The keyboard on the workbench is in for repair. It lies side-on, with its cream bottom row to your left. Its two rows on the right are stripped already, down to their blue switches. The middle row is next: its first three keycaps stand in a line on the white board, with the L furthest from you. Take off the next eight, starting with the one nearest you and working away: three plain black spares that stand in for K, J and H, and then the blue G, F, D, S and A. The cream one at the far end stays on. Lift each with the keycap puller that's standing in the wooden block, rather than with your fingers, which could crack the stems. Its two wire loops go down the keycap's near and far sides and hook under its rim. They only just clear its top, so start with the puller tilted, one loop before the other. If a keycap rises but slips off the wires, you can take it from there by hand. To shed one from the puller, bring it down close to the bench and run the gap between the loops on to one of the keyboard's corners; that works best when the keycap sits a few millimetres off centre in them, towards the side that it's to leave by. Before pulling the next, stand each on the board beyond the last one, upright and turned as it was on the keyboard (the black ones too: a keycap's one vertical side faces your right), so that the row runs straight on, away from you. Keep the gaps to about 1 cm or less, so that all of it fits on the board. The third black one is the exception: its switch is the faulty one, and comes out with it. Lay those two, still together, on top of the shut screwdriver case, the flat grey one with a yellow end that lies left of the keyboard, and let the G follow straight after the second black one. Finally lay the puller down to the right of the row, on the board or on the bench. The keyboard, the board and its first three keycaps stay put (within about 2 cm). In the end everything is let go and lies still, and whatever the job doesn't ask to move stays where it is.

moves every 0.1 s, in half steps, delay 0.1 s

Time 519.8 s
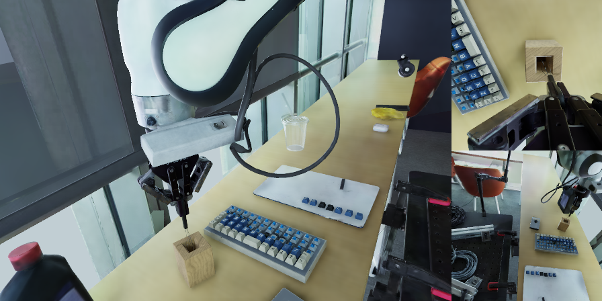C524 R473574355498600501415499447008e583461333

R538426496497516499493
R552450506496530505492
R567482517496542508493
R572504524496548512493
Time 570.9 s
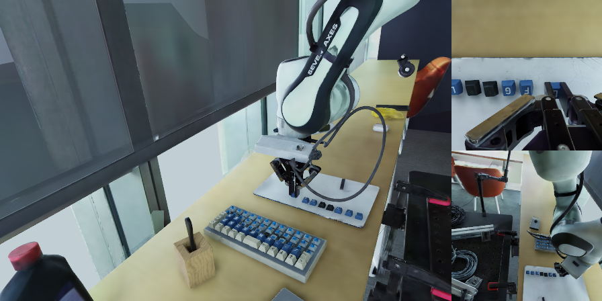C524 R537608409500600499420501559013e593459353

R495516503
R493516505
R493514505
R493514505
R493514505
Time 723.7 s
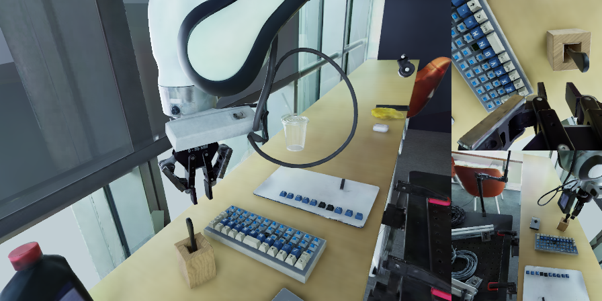C524 R481574362498600501411499454028e586457334

R484498470497486495500
R488502475496488498500
R491504480496492498500
R491504480496492498500
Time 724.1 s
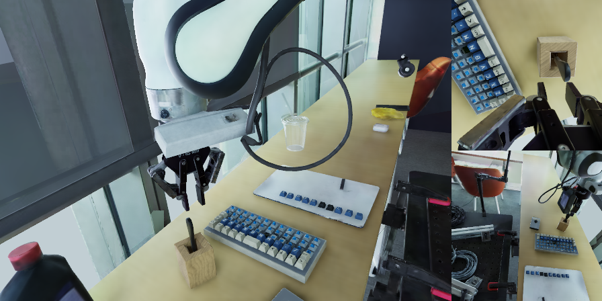C524 R478574357499600501413500451028e584459332

R491504480498494497500
R490504478498494497500
R490504478498494497500
R493502478497496495500
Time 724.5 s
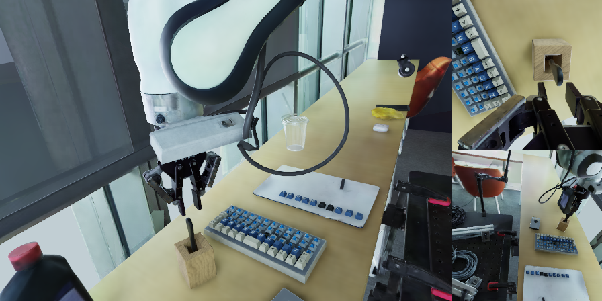C524 R476575356499600501414499449028e583460332

R497500485497496495500
R499498488
R502496492
R503496493
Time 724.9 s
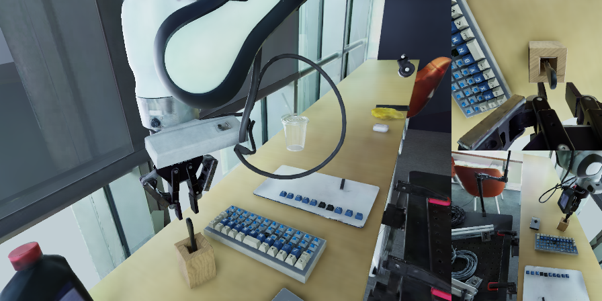C524 R475576354499600501414500449028e582461331

R504496492
R503496493
R502498496
hold
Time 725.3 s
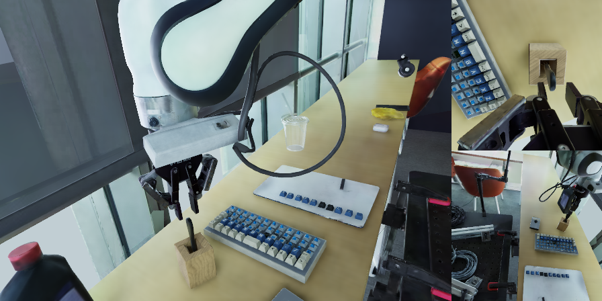C524 R475575353500600500414501448028e582461331

hold
hold
hold
hold
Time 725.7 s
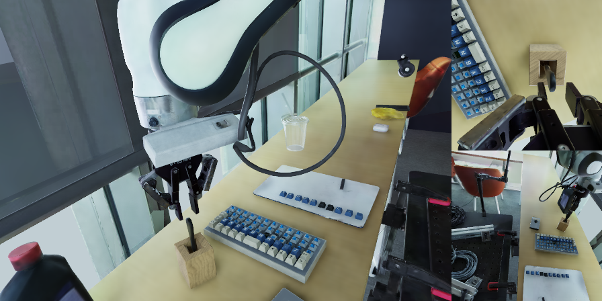C524 R475576353501600500415501448028e582461331

hold
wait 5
R501512497500502500500
R501524497
R501538497501504502500
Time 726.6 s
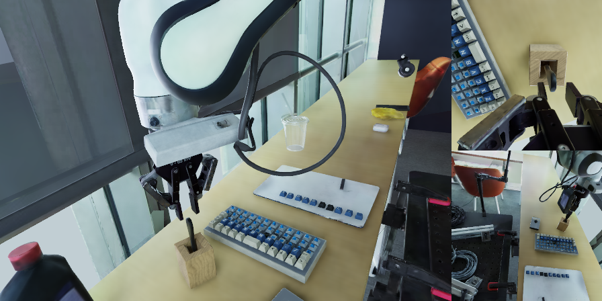C524 R476576353501600500415501448028e582462332

R498546497
R494546499
R493538497
R492530498
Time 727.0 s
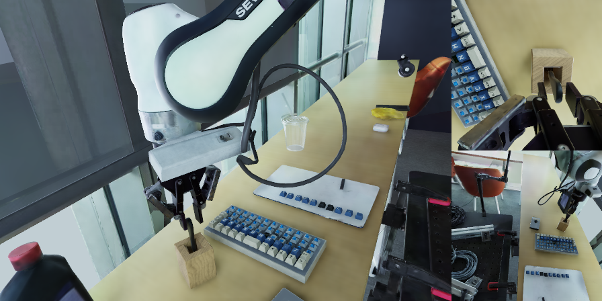C524 R477582353502600499415501448028e581464332

R490524500501504504500
R490520500501504504500
R490520500501504504500
R488522501502504506500
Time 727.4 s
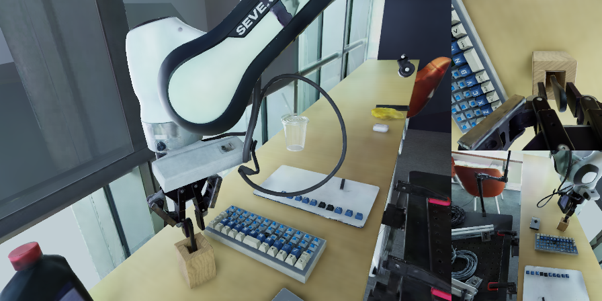C524 R477586353503600499415502448028e580466332

R488522501502504506500
R490516500502504506500
R490510500
R491504501
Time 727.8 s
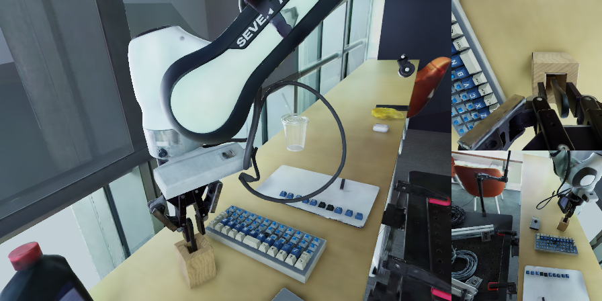C524 R477588353502600499415501448028e579467332

R491502501
R491502501
R491502501
R494502499
